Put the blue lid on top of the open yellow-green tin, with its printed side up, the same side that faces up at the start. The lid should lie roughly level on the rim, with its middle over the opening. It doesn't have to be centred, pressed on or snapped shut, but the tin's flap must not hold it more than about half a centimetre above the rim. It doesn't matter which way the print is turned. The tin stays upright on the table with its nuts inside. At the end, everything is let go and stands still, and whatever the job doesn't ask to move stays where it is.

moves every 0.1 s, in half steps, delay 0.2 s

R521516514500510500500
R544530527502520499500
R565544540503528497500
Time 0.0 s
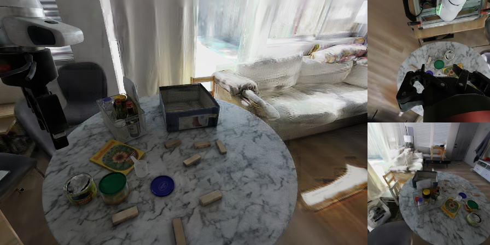C535 R442560317497600491428504569089e348479253

R557538533502524499500
R562540537502528501500
R569540541502530499500
R578544548505536497500
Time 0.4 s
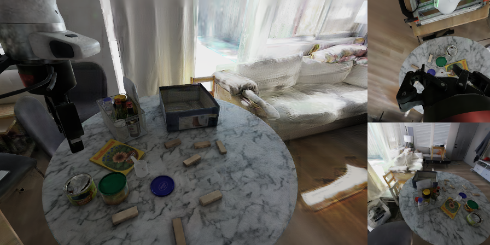C535 R447564320498600491434505575089e352477257

R562532537504528499500
R565538535502528499500
R568540539502530499500
R576548545505534497500
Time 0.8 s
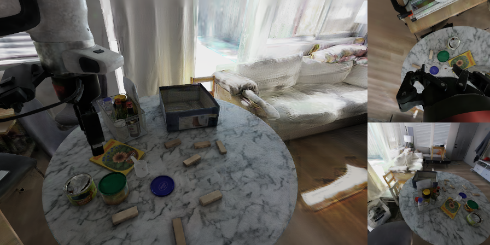C535 R455572326497600493445504583089e361474266

R561536534504528499500
R563544535502528499500
R567546536502530499500
R573554542505534497500
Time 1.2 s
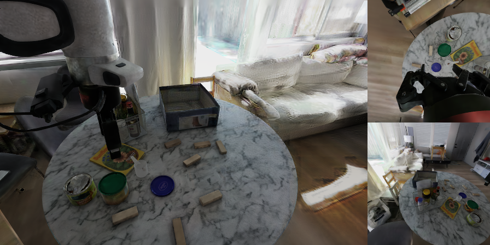C535 R463578330497600494456504590089e369473273

R559542534503528497500
R561548532503528497500
R563552535503532497500
R568560539505536497500
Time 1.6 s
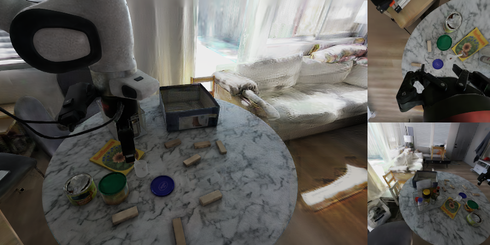C535 R470585335497600496467503594089e376474279

R572570540505536497500
R572576540503538497500
R572580540503538497500
R556558531503528497500
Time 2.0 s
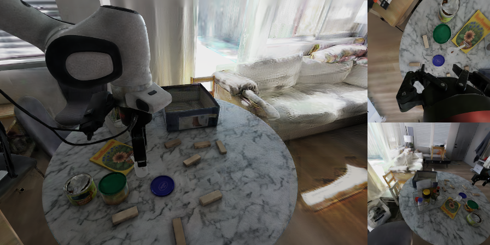C535 R478594340498600498482502598089e386476287

R552560528503528497500
R550562527503530497500
R552572528505534497500
R552584528503526497500
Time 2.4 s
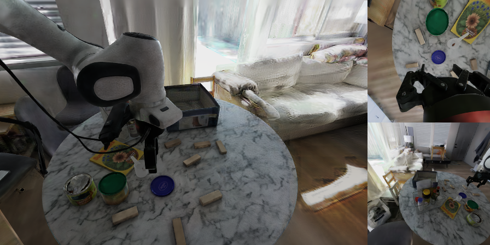C535 R483604343499600498494502600089e394479294

R551592525502518499500
R546590522501512498500
R538568519501508498500
R531558515501506498500
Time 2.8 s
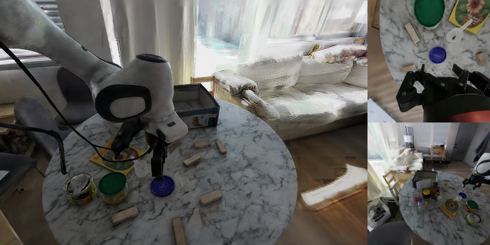C535 R488615346499600500506500600089e401484301

R525546516
R521540514503504497500
R517536513
R516532511
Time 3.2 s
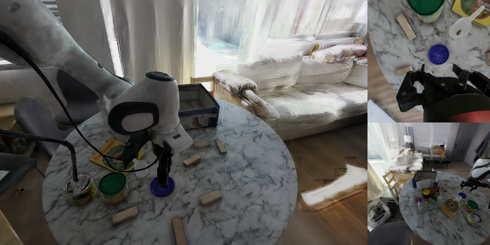C535 R492626347499600498508502600089e408490306

R514526510
R514520510
R514518510
R514518510
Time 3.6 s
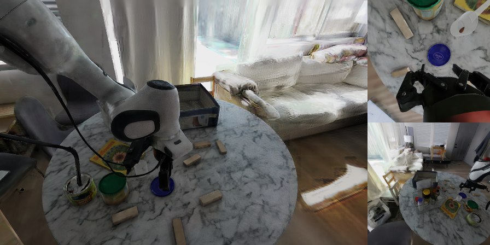C535 R492631348500600498508502600089e410492308

R514518510
R512512508
R512506508
R510502507
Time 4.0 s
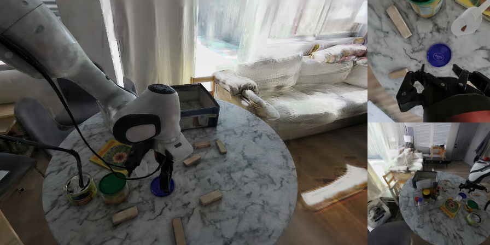C535 R493634348500600498508502600089e411494309

R510498507
R510498509
R510498509
R508500507
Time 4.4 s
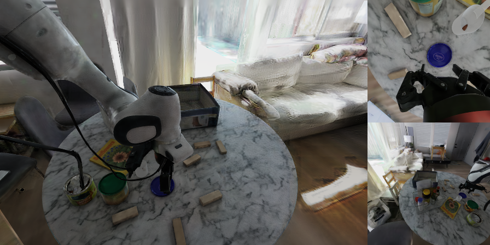C535 R493635348500600498509502600089e412494310

R505500504
hold
hold
hold
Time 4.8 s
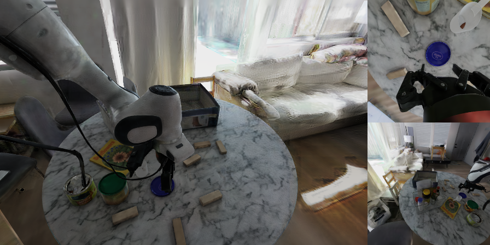C535 R494635349501600500510500600089e413495310

hold
R501518498
R503538497
R501546496
R499548498
R487532500
R479516502
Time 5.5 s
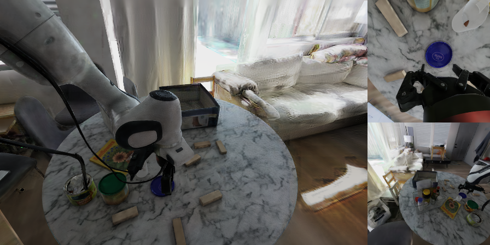C535 R494639349501600500510500599089e414496310

R479502502
R475498501
R471498498
R468498497
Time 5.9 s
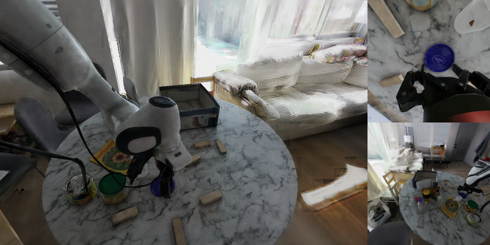C535 R493643350500600500510500600089e415498312

R466496496
R466494496
R464494496
R466494496
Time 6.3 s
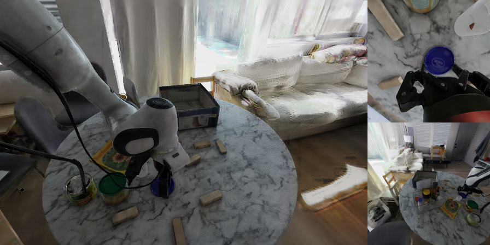C535 R491644350501600500509500600089e415498312

R468494495
R471494494
R473494494
R473494494
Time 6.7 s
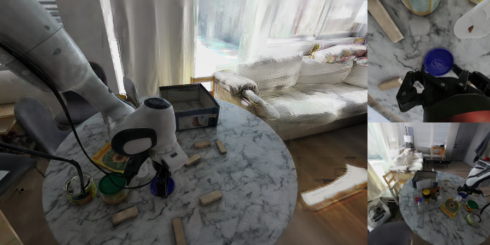C535 R490644350501600501509499600089e415498312

R477494493
R485494494
R493494494
R503494497
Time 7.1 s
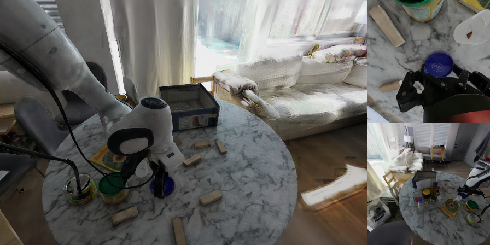C535 R487644350500600500508500600089e414497312

R507496498
R508496500
R508498502
R505498504
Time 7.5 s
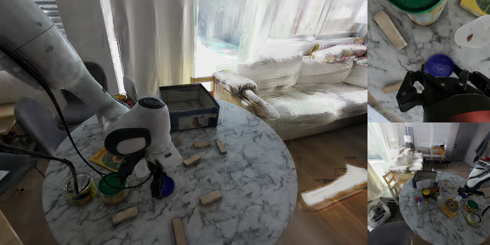C535 R486643349500600500509500600089e413496312

R505500504
R503500503
R503500503
R503500503
R503500503
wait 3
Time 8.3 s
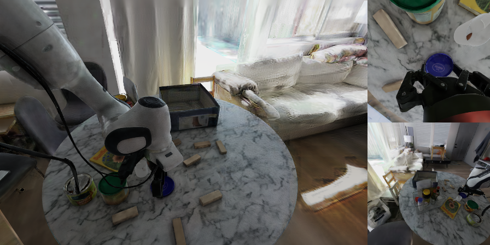C535 R487643350501600500509500600089e413496312

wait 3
R500504500499500502460
R500504500499500502460
R500504500499500502460
R498504499499500502460
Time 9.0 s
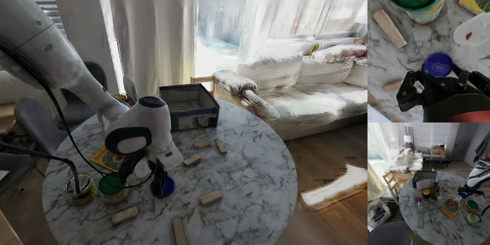C535 R487642350501600500509500600085e413496312

R498504499499500502460
R498504499499500502460
R498504499
R498504499
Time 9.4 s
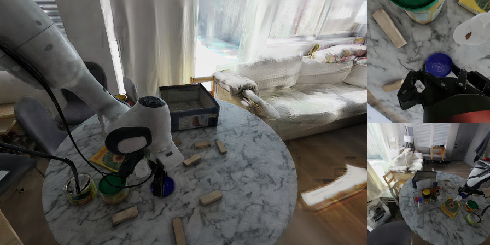C535 R487642350501600500509500600082e413496312

R498504499
R498504499
R498460499
R498414499
R488372497
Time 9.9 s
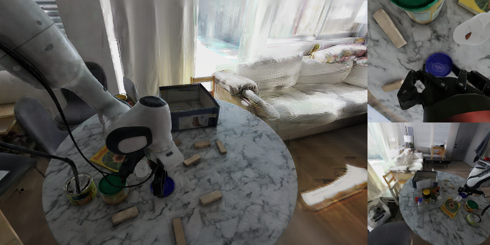C535 R487642350501600500509500600082e413496312

R479338494
R442338485
R404354478
R379400473
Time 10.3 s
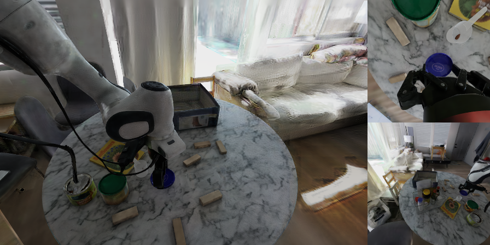C535 R487630351499600500509500600082e407490307

R367438472
R369464470
R375478470
R383482474
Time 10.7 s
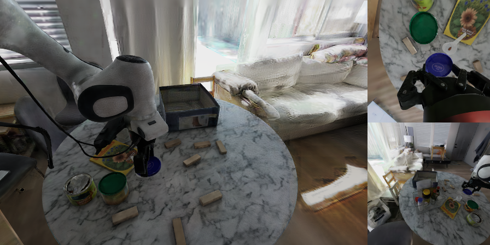C535 R474616350499600499510501600082e395481299

R388482478506500493490
R390482483507500492490
R390482483507500492490
R390482485509498492490
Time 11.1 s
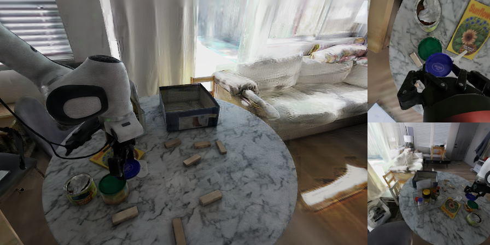C535 R458616347497600497510503599082e387477293

R390484485509498492490
R390486485509498492490
R396488484509500492490
R420488487509500492490
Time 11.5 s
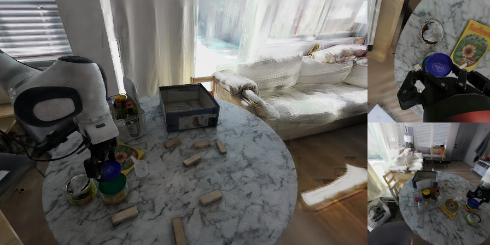C535 R443616345497600497510504599082e379475286

R434490489509500492490
R444490492509500492490
R450492494509498492490
R453492497509498492490
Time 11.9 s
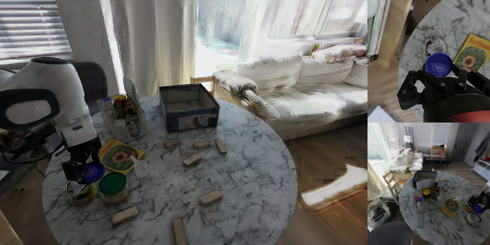C535 R431616343497600497510504599082e373473281

R459492498509498492490
R465492498509500492490
R471492500509500492490
R473492500508500494490
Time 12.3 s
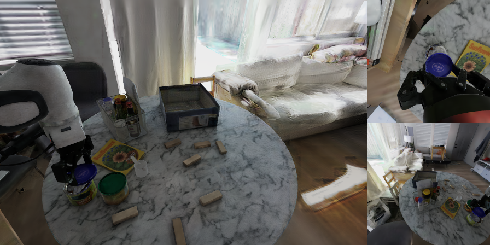C535 R426616342497600497510504599082e370473278

R473492500508498494490
R475492501508498494490
R479492502508498494490
R485492502508500494490
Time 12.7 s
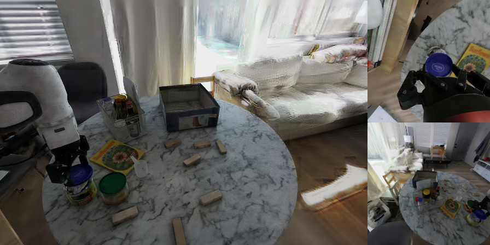C535 R423617342498600497510504599082e369473277

R489492503508500494490
R491492504508500494490
R493492504508500494490
R493492504508500494490
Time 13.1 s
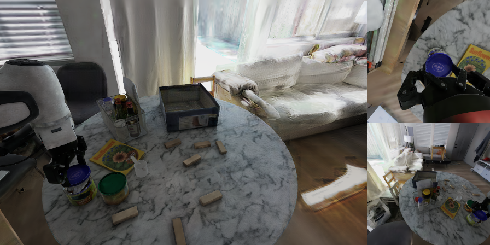C535 R421617341498600496510504599082e367473276

R493492502507500496490
R494494500505498497490
R496496499
hold
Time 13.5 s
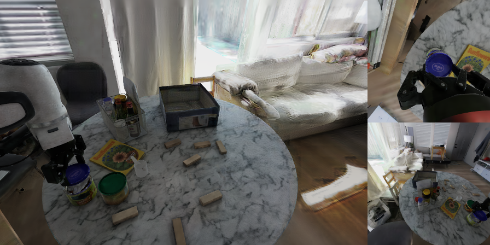C535 R421616342500600499510501600082e366473274

hold
R504502501
R504502501
R504502501
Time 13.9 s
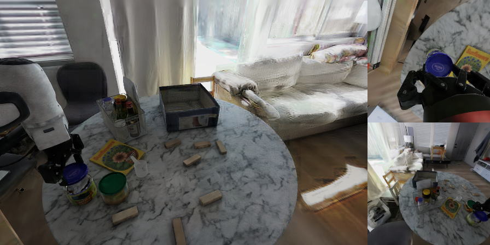C535 R420615342500600500509500600082e365473272

R503502503
R503502503
R503502503
R503502503
R503520503
R501534502
R501544502
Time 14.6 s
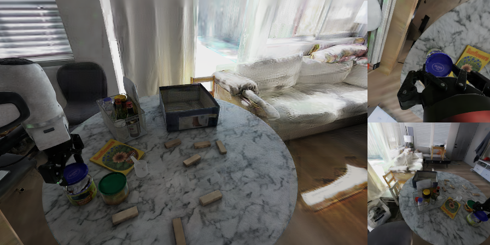C535 R420615342500600500510500600082e365473272

R500546500
R498542499
R498532499
R498526499
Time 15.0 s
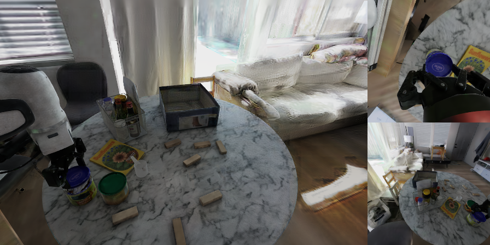C535 R420620342500600500510500600082e369473277

R500522500
R500522500
R500524500
R500518500
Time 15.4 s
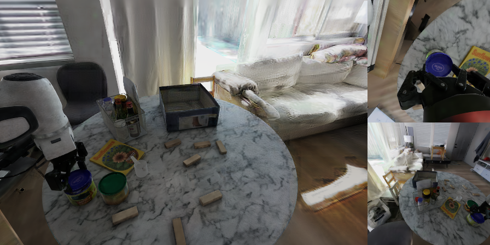C535 R420624342500600500509500600082e372473281

R501512498
R500506500
hold
hold
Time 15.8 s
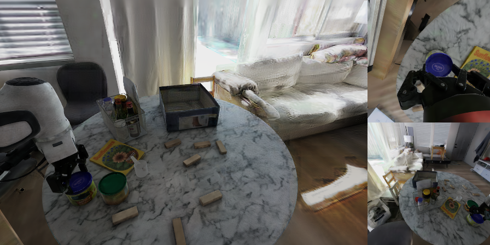C535 R420626342500600500509500600082e374474283

hold
R500502500501500498514
R500502500501500498507
R501502498500500500507
hold
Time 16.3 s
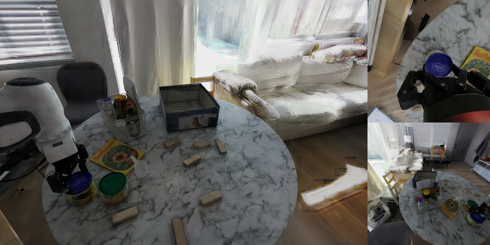C535 R420626342500600500509500600085e374474284

hold
hold
hold
hold
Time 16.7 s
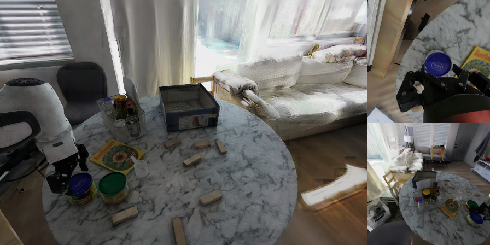C535 R420626342500600500509500600089e373474283

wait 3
R499464498
R499430498
R499386498
R499350498
R497372497
R493410494
R489452488
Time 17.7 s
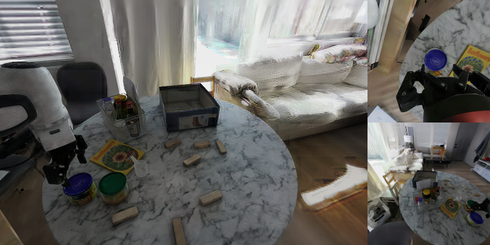C535 R421615343500600499509501600089e367473275

R487480488
R487494488
R489496488
R492494493
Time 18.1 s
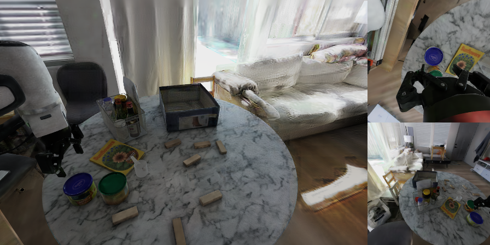C535 R421607343501600501509499600089e361474266

R495492496
R497492497
R498494499
hold
